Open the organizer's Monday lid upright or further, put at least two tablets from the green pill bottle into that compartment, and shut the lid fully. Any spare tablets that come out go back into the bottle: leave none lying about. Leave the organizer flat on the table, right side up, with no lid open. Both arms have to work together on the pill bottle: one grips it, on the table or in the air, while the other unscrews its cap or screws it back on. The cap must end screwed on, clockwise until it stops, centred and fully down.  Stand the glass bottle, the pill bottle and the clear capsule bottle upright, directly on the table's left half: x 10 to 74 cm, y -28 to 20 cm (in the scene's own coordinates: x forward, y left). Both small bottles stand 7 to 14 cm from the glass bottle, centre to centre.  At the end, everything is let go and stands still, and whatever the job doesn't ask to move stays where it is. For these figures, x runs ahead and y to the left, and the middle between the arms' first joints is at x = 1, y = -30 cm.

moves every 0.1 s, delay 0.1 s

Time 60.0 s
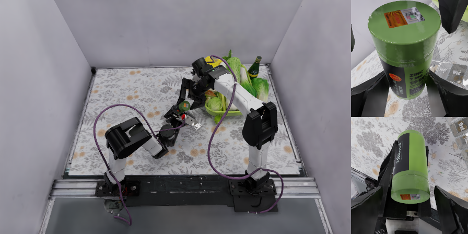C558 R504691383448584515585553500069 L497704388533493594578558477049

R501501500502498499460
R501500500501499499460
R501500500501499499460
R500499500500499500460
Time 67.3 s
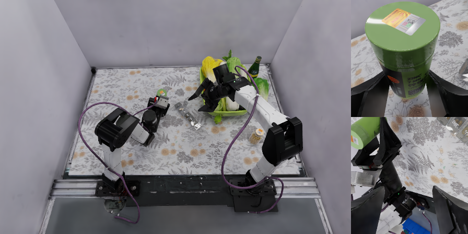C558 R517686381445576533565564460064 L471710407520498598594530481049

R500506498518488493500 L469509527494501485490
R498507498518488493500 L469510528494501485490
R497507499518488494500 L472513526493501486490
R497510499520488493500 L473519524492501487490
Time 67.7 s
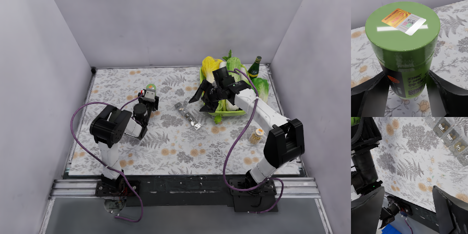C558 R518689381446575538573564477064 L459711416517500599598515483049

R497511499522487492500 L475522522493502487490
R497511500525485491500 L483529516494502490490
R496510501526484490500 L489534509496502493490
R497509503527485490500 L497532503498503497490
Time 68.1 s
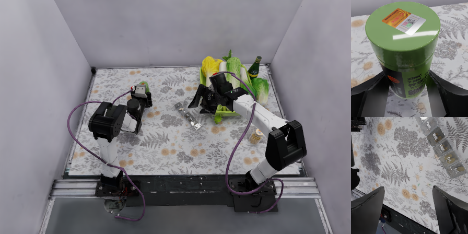C558 R517695381447573543580560497064 L451717422515506599599502485049

R497509504528485490500 L500522502501503498490
R498507504528485490500 L501509503505503498490
R498505505528486489500 L500500505506502498490
R498503506528486489500 L499500504505501499490
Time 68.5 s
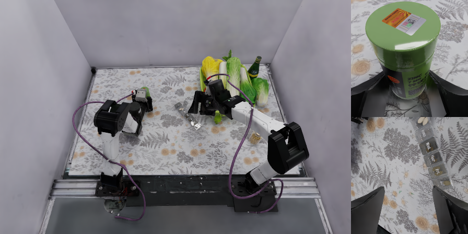C558 R517700381448569550585549522064 L451727422517510598599500483049

R498502505529487488500 L498501502504501500490
R499503504528487488500 L497502501
R500502504528488488500 L497502501
R500502505528488489500 L497502501502501500532
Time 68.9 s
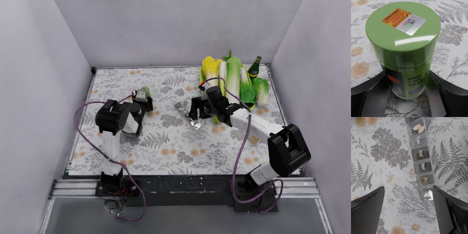C558 R517704381449564557585531542064 L452727422517507598599499483049

R500502506528489489500 L497502500501501500532
R499508506525490491500 L497502500501501500530
R497511505521492494500 L497503500
R497507505516495497500 L497504500
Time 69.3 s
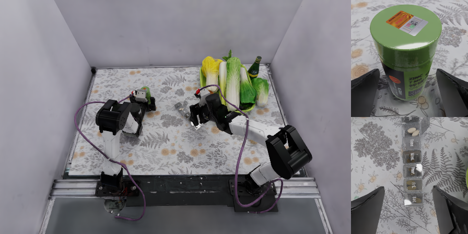C558 R518708381449558563582510557064 L452726423518505598598499482080

R496509504511497499500 L497504500
R496511503507499501500 L498502500
R496515501505499501500
R497516499503500501500
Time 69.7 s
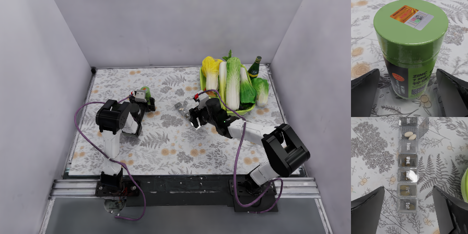C558 R518712383448553567580503560064 L451727423518505598598499482080

R497513499
R496509498503500502500
R497508498502500502500
R497510497
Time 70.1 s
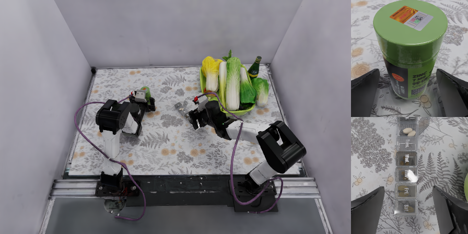C558 R518716383448553567580502560064 L451727423518505598598499482080

R498511497
R498510496
R498507496
R498503496
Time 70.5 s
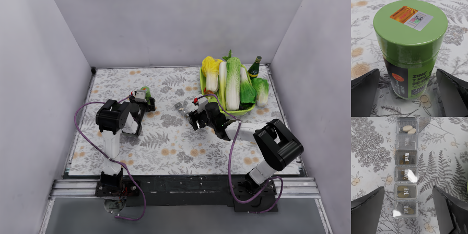C558 R518718383448553567580502560064 L451727423518505598598499482080

R498502496
R498503496
R498503495
R499503496
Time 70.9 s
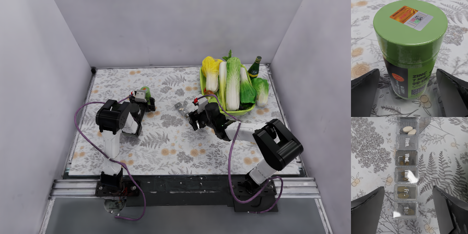C558 R518718383448552568580502560064 L451727423518505598598499482080

R499501498
hold
hold
hold
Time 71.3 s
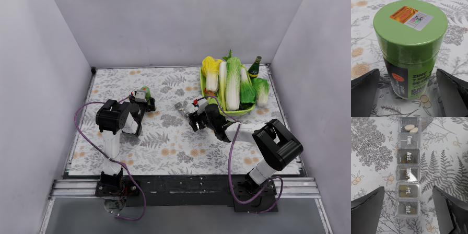C558 R517719383448551568580501561064 L451727423518505598598499482080

hold
hold
L499499496
L498499491
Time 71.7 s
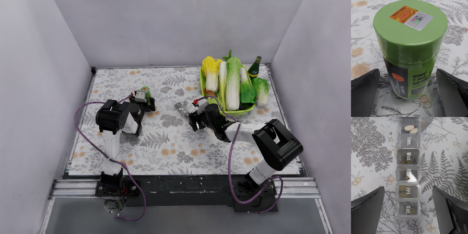C558 R517718383448551568580502560064 L451727423518505598598499482080

L497497479
L496494466500500501500
L495481458
L495467455503500501500
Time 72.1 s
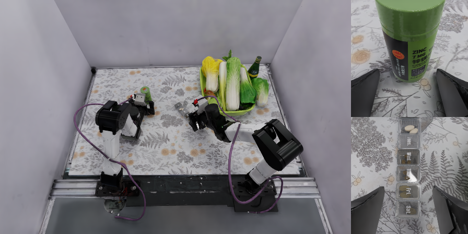C558 R517718383448551568580502560064 L450730416518509598598499482080

L501458462502501502460
L507453470502503502460
L522463483496507505460
L535482488488511508460
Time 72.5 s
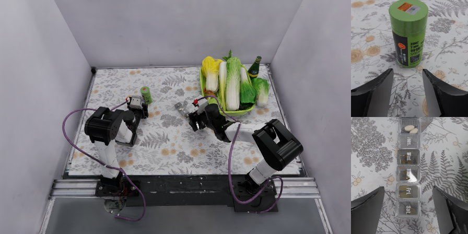C558 R517718383448551568580502560064 L449716406519505598598501481040

L544503493480514512462
L548511498476515514479
L535515497480512511500
L536515494479513512500
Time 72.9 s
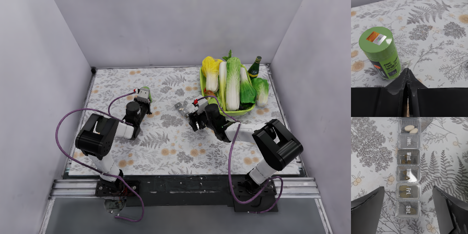C558 R517719383448551568580502560064 L461710407529516594595506470000

L538514492479514512500
L533508493483512510500
L539501494484514509500
L539506492481514511500
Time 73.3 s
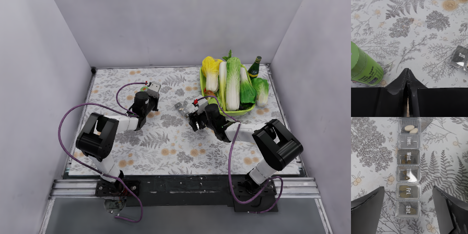C558 R517719383448551568580502560064 L470710409536532588591509460000

L532508492484512509500
L538509493483514510500
L538518489479515512500
L531520489481513511500
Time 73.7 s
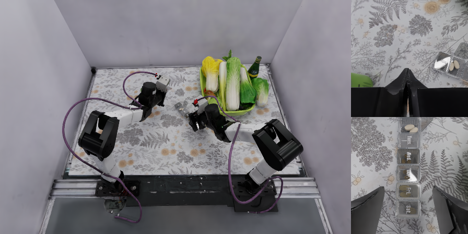C558 R517719383448552568580502560064 L480707411542543580586510450000

L537514489481514511500
L537513486479515512500
L531513488482513510500
L533512487482514510500
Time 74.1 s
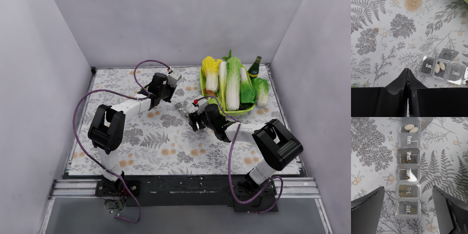C558 R517719382448552568580502560064 L491706414546557568579510439000

L528516481481513510500
L529513485481513510500
L528512484483512509500
L522512481484511509500
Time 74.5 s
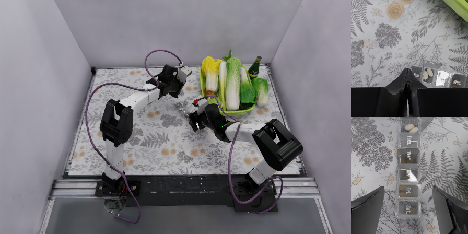C558 R517719382448552568580502560064 L500706415548567557572507431000

L517513480485510508500
L515512481487509507500
L513512482488508506500
L511511482489507505500
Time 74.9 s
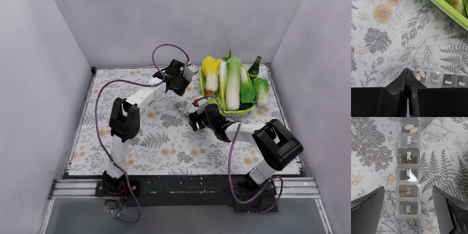C558 R517719382448552568580502560064 L505706415547574548567505426000

L512509484490507505500
L512508484491507504500
L513508485491506504500
L510509483492506503500
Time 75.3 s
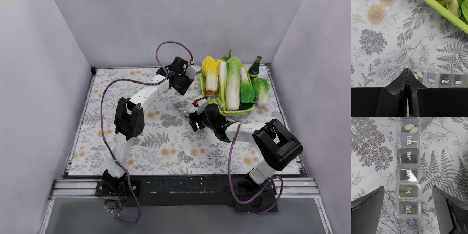C558 R517719382448552568580502560064 L508706415547577543564504424000

L508509483493505503500
L505509483494504502500
L505508486495504502500
L506507487496503501500
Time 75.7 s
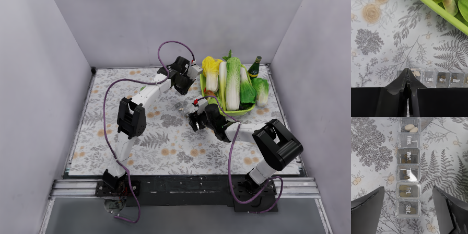C558 R517719382448552568580502560064 L508707415546579540563502423000

L506506487496503501500
L506506489496503501500
L504505492497502501500
L501504496
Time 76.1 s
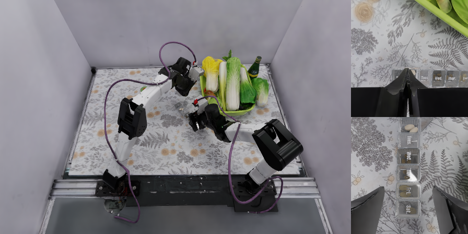C558 R517719382448552568580502560064 L510708412546581537561501421000

hold
L499498502
L499498502
L499498502
L499498502
L499498502
L499498502
L500498502
L500498502
L500498502
R500503500 L500498502
R500506500 L500498501
R499514500
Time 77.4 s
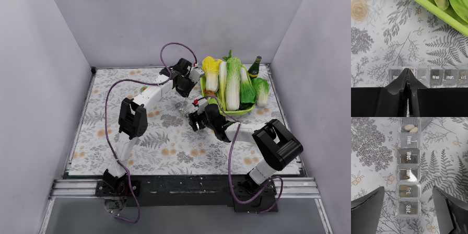C558 R517719382448552568580502560064 L510709411546581535561500421000

R499522500500500499500
R499527499 L503502502
R500528498500501498500 L505504504
R501519499 L509512506
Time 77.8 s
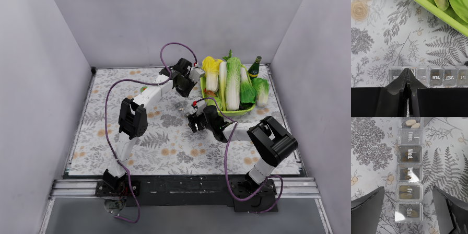C558 R516724383448553567580502561064 L510708411546581536561500421000

R501512500 L513522507499501500500
R502506501 L511532505
R503505501 L511535503
R504506499501501499460 L508528499
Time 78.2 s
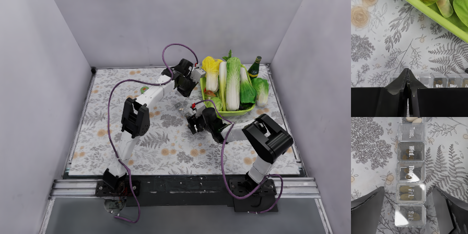C558 R516726383448552568580501560064 L512713414546581536561500421000

R504507498500501499460 L506522497
R504508498500501499466 L501517493
R504508498500501499480 L497511490
R504509498500501499480 L490505486
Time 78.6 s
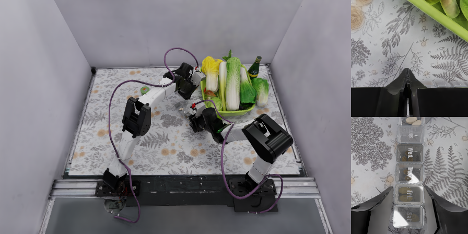C558 R516726383448551568580501560040 L512720414546582535561500421000

R504510498499501498480 L486493483
R505510498 L482483483503500498500
R505510497498501498490 L482475485505501496500
R505510497497501497490 L483480488506501496500
